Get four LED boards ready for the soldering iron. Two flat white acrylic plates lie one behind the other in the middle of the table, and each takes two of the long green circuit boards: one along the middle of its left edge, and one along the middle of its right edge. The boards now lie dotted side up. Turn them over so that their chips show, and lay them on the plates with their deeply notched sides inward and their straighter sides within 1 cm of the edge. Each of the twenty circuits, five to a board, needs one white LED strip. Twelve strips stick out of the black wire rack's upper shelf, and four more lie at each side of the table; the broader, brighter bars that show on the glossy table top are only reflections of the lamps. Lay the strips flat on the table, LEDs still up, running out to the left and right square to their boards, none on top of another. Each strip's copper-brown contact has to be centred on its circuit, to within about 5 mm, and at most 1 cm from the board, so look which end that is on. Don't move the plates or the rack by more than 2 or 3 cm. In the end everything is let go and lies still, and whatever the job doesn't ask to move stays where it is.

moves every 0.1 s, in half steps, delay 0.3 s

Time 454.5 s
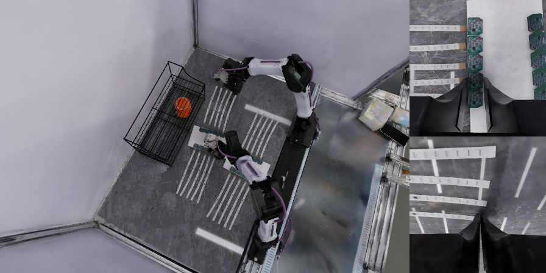C572 R545785406479598502530504595000 L510781320429565528538501593023

R461500522513500513500
R461500522512500515500
R461500522511500517500
R461500522509500516500
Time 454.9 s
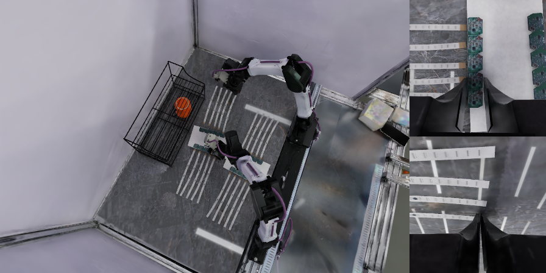C572 R545785406480598504531503595000 L511781320429565528537501593023

R461500522509500516500
R461500522509500516500
R461500522509500516500
R461500522509500516500
R461500522509498516500
R461500522509498516500
R461500522509498516500
R461500522509498516500
R461500522509498516500
R461500522509498516500
R500500500500500500500 L500500500
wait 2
R496500502
R496500502 L500498500
R496500502 L500496500
R496500502 L500494500
R496500502 L500494500
R496500502 L500494500
R496500502 L499494502
R496500502 L499494502
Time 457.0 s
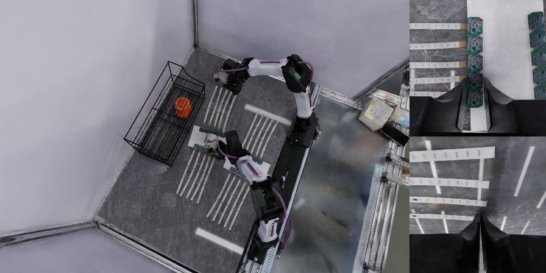C572 R545785406480598504532502595000 L511781319430566527538502593023

L499494502
L499494502
L498496503
L498496503
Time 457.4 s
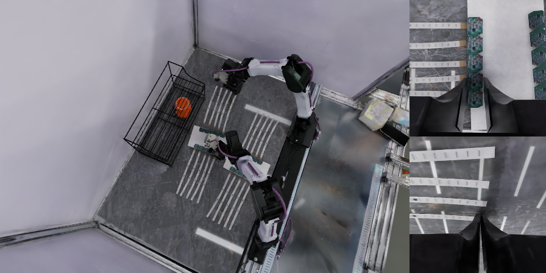C572 R545785406480598504532502595000 L511781319430566527538502593023

L498496503
L498496503
L498496503
L498496503
L498496503
L498496503
R500498500 L498496503
R500496500 L498496503
R500494500 L498496503
R500494500 L498496503
R500494500 L498496503
R500494500 L498496503
R500494500 L498496503
R499494502 L498496503
R499494502 L498496503
R499494502 L498496503
R496494502
R497494501
R497494501
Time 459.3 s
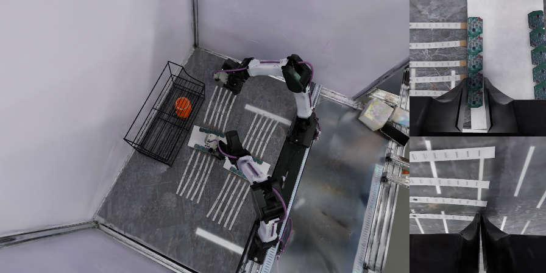C572 R545785406480598504532502595000 L511781319430566527538502593023

R498494503
R497494505
R498496506
R498494506
R498492506 L499500502
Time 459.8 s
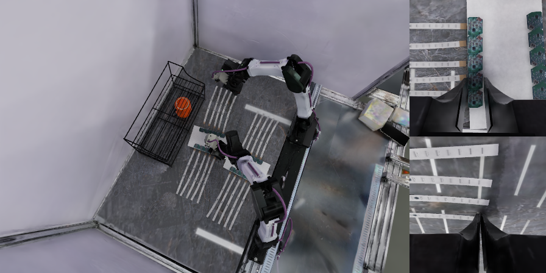C572 R545785405481598504532503595000 L511781319430566527538502593023

R500490507
R502484508 L499504502
R503478509 L499504504
R503468509 L499506504
R499458512 L499506504
R493452510504500505500 L501508503
R488446511506500509500 L501508503
R481450507508498513500 L501508503
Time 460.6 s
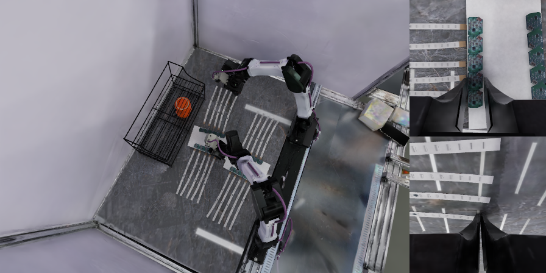C572 R547785404483599502532503595000 L511781320430565528538501593023

R480456501510498514500 L500508500
R479466496510496514500 L500508500
R482478488509496511500 L500510500
R483492489508496510500 L500510500
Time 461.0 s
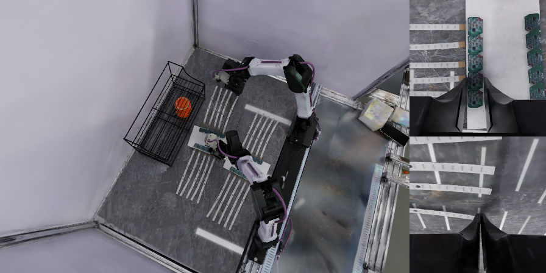C572 R548782404484599502532503595000 L511780320430565528538501593023

R483498493508498510500 L500510500
R483502503508500510500 L501510498
R482502509508500510500 L501510498
R481498511508500510500 L502512497
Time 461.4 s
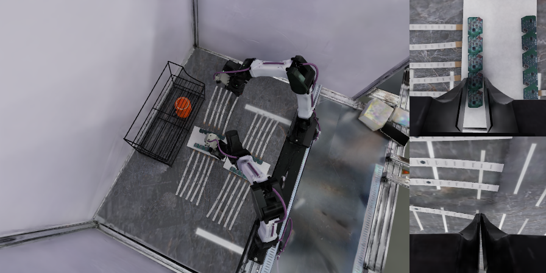C572 R547781401482598503529503596000 L511780320429565528538501593023

R481500511508500510500 L502510497
R483506511507500507500 L501508498
R486508510507500507500 L501504498
R486508510506500506500
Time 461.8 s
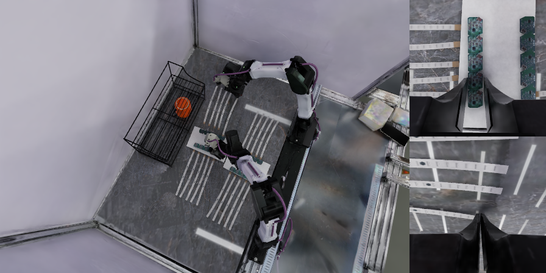C572 R547783400481598503529503596000 L511781320430565528538501593023

R487510508506500506500
R487508508506500506500
R487506508506500506500
R487504508505500503500
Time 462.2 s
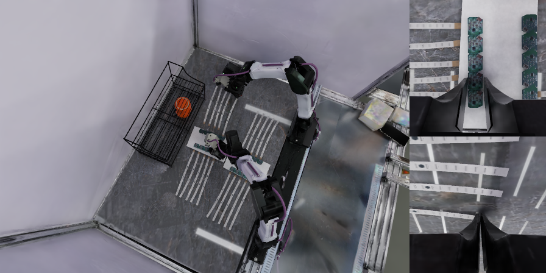C572 R546784401480598504529502596000 L511781320430565528538501593023

R487502508505500503500
R487502508505500503500
R487502508505500503500
R487502508
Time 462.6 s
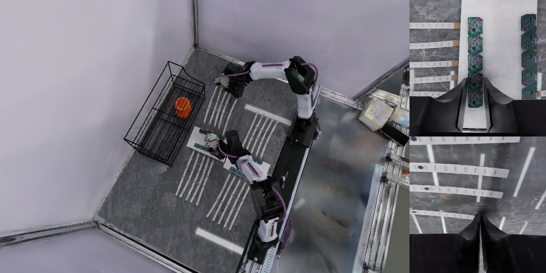C572 R546785401480598504529502596000 L511781320430565528538501593023

R493502507
R496502507
R496502507
R497502505
R497502505
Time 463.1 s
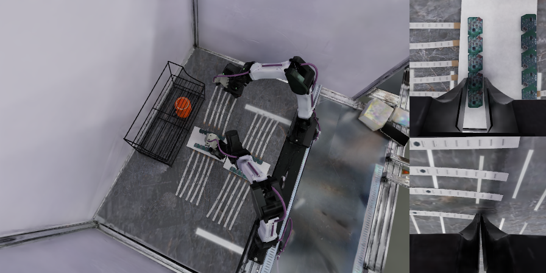C572 R545784401478597505529501596000 L511781320430565528538501593023

R497502505
R497502505
R497502505
R498500503
R498500503
R498500503
R498500503
R498500503
R498500503
R498496506
R499492509 L498498499
R503484514 L499496497
R505476518 L498494496
R507464519 L496494492500504500490
R514456519 L493494488
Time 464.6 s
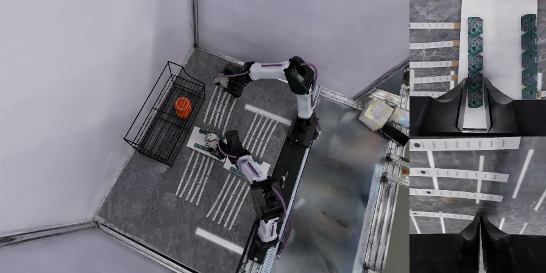C572 R545785401479598505529501596000 L511781320430565528538501593023

R520442516 L493496486500508500490
R526436508 L497496483500510500490
R528440502496498495500 L495496482500510500490
R528440497 L495496482499508497490
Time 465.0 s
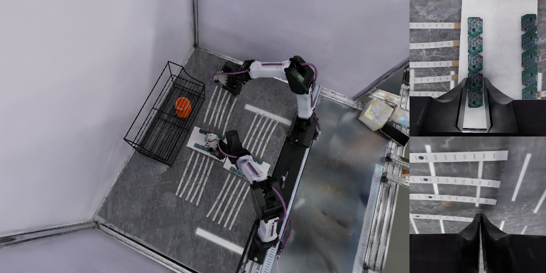C572 R543782403476597507530501596000 L511781320430565528538501593023

R528438497 L494498479498508499490
R527436499 L494498479498506499490
R524434499 L494498479498506499490
R526436498 L494498477497506498490
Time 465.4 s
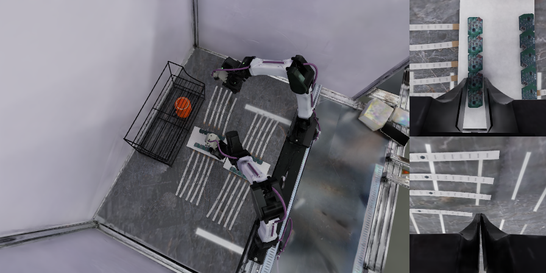C572 R543778405477597506530501595000 L511781320430565530540501592023

R526442498 L494498477497504498490
R524442497 L496498481
R523440498 L500496493
R522438500 L506496502
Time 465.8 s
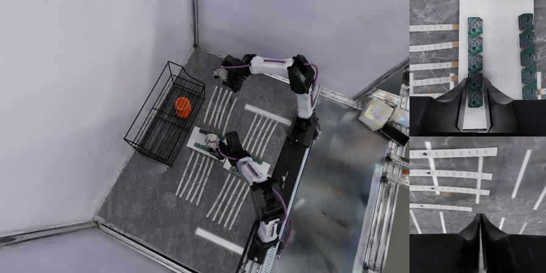C572 R543775405479598506530501595000 L511781319430564531541501591023

R522440500 L508496503
R523444498 L507496504
R523450498 L505496503
R523454498 L505498503
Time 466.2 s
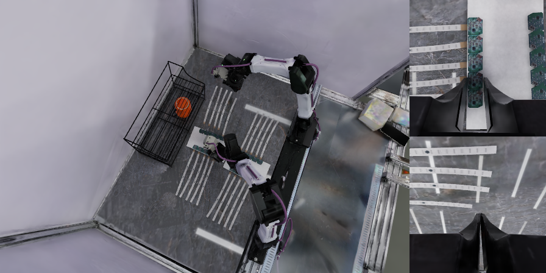C572 R543773405479598505530501595000 L510781317430565530542502591023

R522456500 L501498503
R522456500
R517460499
R511470498
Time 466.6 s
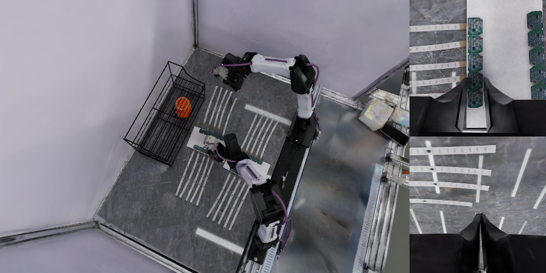C572 R544772405479598505530501595000 L510781317431566531542502591023

R505488496
R502504494
R501508496
R499508497
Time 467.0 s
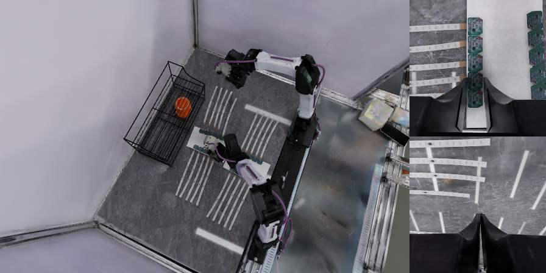C572 R546766405477597507529500596000 L510781317431566531542502591023

R499508497
R498508499
R498508499
R498508499
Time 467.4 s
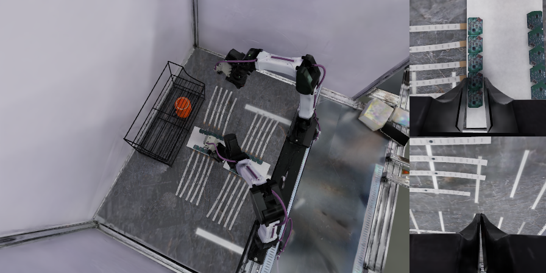C572 R546765405478597506529501596000 L510781317431566531542502591023

R498508499
R500508500
R500508500
R483512511500500500500
R468516522501500503500 L501500503
R444524537502500504500
R429522549503502507500 L499502502
R428518550503502509500
R428518553503502509500
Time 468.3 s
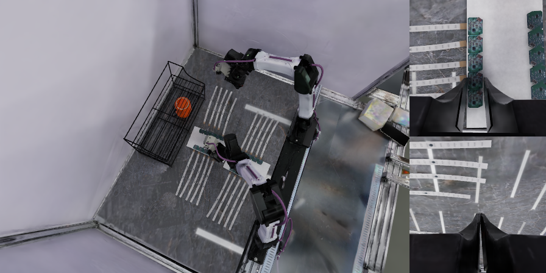C572 R544767406478597505529501596000 L510781317431566531542502591023

R431518553503502509500
R433516549503500507500 L499502502
R439524544501500506500 L499504502
R448528538 L499504502
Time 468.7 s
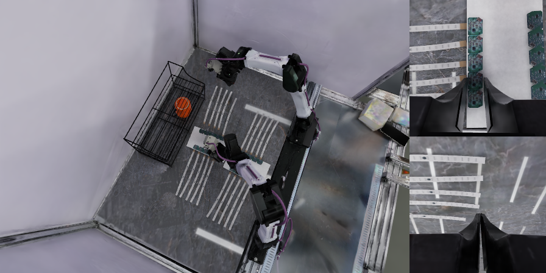C572 R533771413474596507529501596000 L510781317431566531542502591023

R459528533499500502500
R478532522
R496534509
R502530504
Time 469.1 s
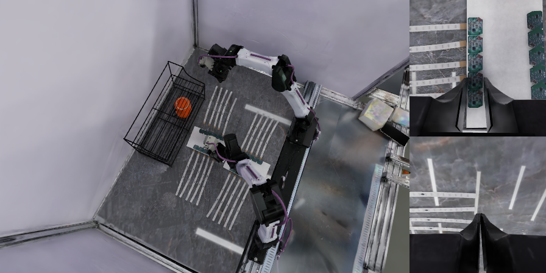C572 R521775421470595509529500596000 L510781317431566531542502591023

R499532504
R501532503
R503536502
R506536502
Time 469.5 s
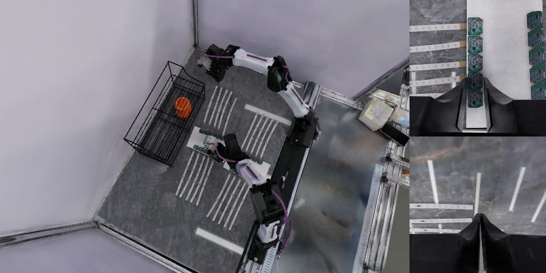C572 R519778423469595509530501595000 L510781317431566531542502591023

R504538501 L498504499
R506536502 L498504499
R504534501 L499504497
R504532501 L501504498
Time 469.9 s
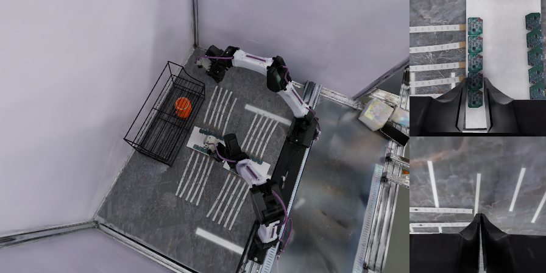C572 R519780423469595509530501596000 L510781318431565531542501591023

R504526501
R504524501
R507522500
R507522500
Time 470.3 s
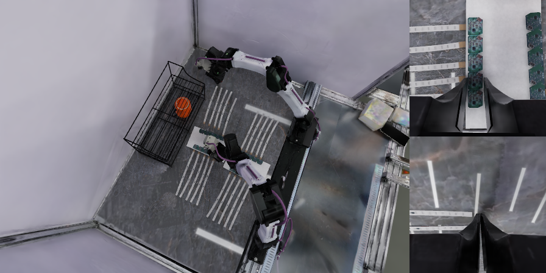C572 R519782423469595509530501596000 L510781318431565531542501591023

R507520500
R507518500
R507516500
R506514499
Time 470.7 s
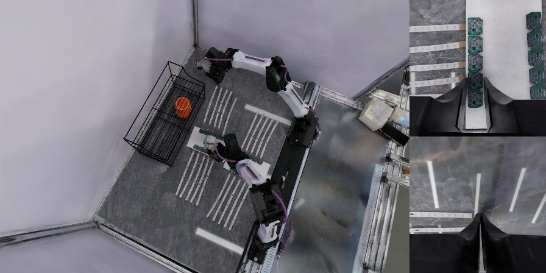C572 R519783423469595509530501596000 L510781318431565531542501591023

R502506501
hold
hold
R498502499 L500500500500500500516
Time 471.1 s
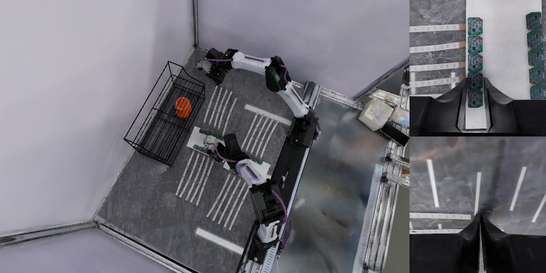C572 R520785423470595508530501596000 L510781318431565531542501591023

R498502496 L500500500500500500516
R497502491 L500502500500500500515
R494502487
R493502481 L500498500
R493502478 L500494500
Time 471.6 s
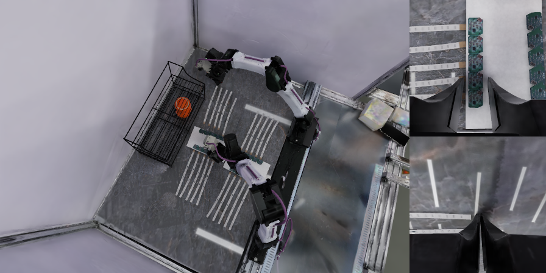C572 R520785423470595508529501596000 L510781317431565531542501591036

R491502477 L500478500
R491502474 L500462500
R487502472 L500442500
R487502469 L500426500
R487502469 L501416503
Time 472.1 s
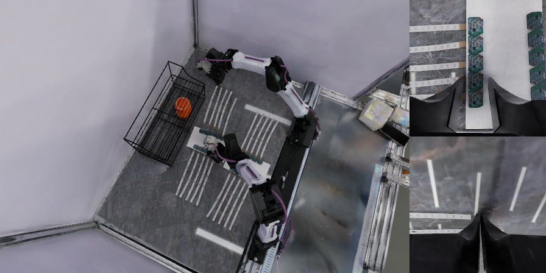C572 R520785423470595508529501596000 L510781317431565531542502591037

R487502469 L501420503
R485502466 L502428501
R484502463 L501440498
R484502463 L501446496
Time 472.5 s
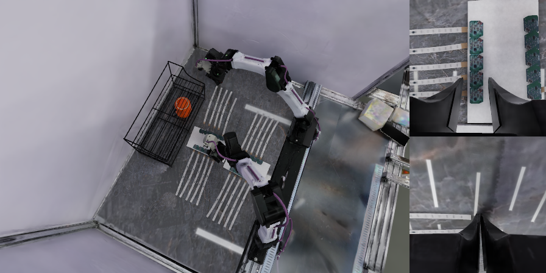C572 R520785423470595509530500596000 L510776318431566530542503591037

R484502463 L499446497
R486502459 L500450500
R486502457 L501454503
R482502454 L501458503
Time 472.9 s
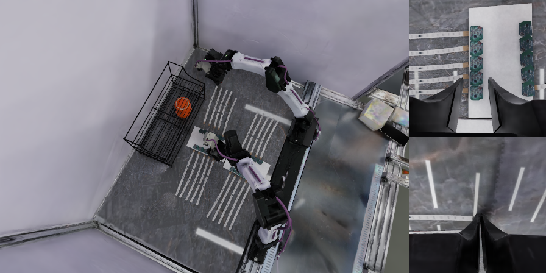C572 R519785422470595510530499595000 L510773317431567529542503591037

R483502450 L499460502
R485502451 L499460502506500502500
R487504455 L498462503506500502500
R491502460 L499472504
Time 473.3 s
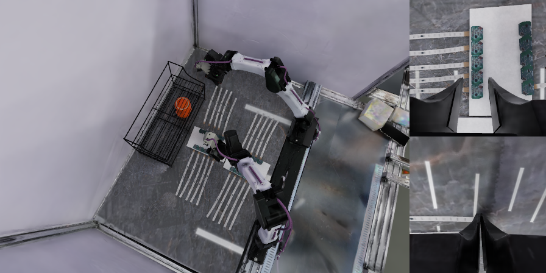C572 R518785421470595511530499595000 L510771317431567529542504591037

R492502461494502498500 L502490501
R492502461 L502506497
R492504461 L501512496
R492504461 L499512497
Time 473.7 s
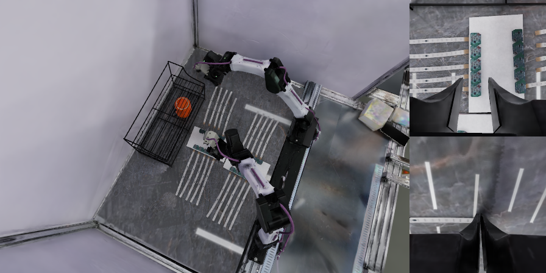C572 R517785420469595511530498595000 L509765318431565531542501591037

R492504461 L501510498
R494502462 L503510499
R498502470494498498500 L503510499
R505502482494498498500 L501510498
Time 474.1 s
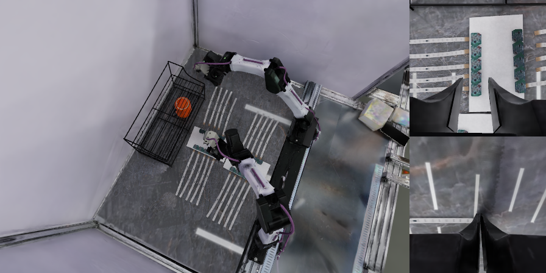C572 R516785420469595511531498595000 L510765318431565531542501591037

R507502493 L501510498
R509502497 L501510498
R509504497 L501510498
R509502497 L501510498
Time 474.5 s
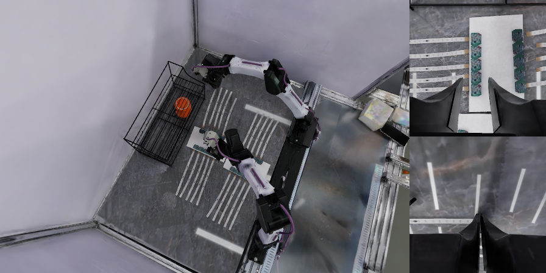C572 R515785416469594511530499595000 L510765318431565531542501591037

R508502498 L501508498
R510502499 L501508498
R509502501 L501508498
R507502500 L501508498
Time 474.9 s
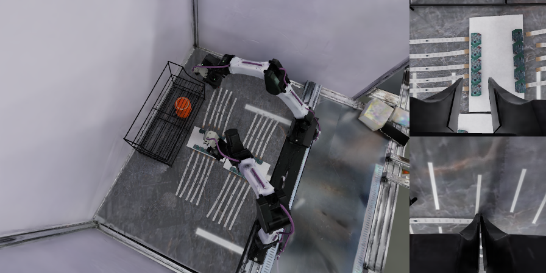C572 R515785416469594510530500595000 L510765318431565531542501591037

R506502502 L501508498
R506502502 L501506498
R506502502
R506502502
R506502502
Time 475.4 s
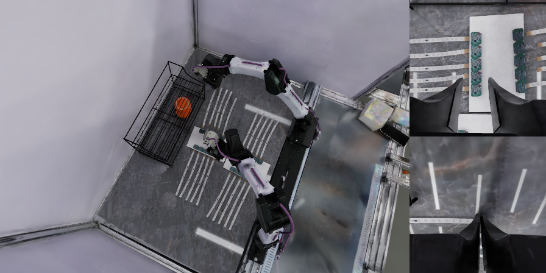C572 R515785415469594510530500595000 L510766318431565531542502591037

R506502502
R506502502
R506502502
R506502502 L504504515
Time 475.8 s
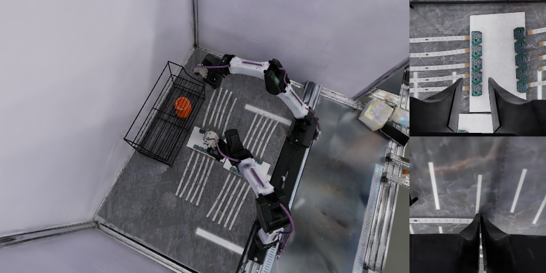C572 R515785415469594510530500595000 L510766317431566531542502591037

R507502500 L510510528
R506502499 L519518554500498500500
R507502497 L527514578503496502500
R507502497 L526498583505496503500
R507502497 L522494572505492503500
R507502497 L512492554502490504500
R507502497 L507492543501490506500
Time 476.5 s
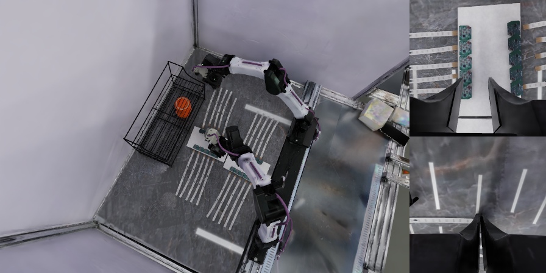C572 R515785415468594509530501595000 L513773324433567530542502591037

R507502497 L508494534498492506500
R507502497 L510490528498494506500
R507502497 L506486523498494506500
R506502499 L501482520499494504500
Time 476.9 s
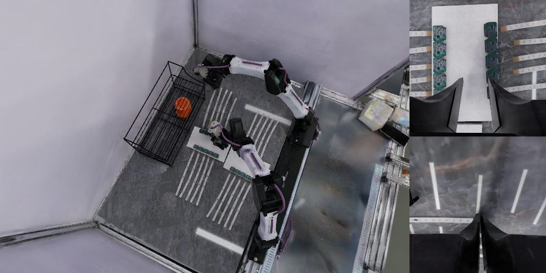C572 R515785415468594509530501595000 L516775334432567530541500591037

R506502499 L501482517498494506500
R506502499 L502484518498496506500
R506502499 L504484519498496506500
R506502499 L507486519498496506500
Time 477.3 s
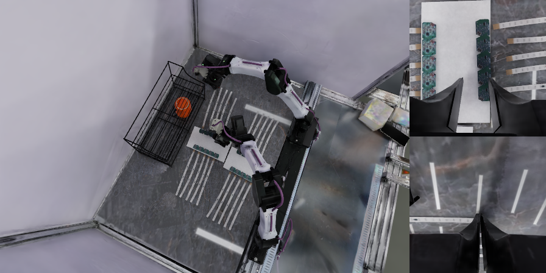C572 R515785415468594509530501596000 L517777337432567529539500592037

R506502499 L503482514498496506500
R506502499 L501480510498496506500
R506502499 L498478503498498506500
R504502498 L497476505498498506500
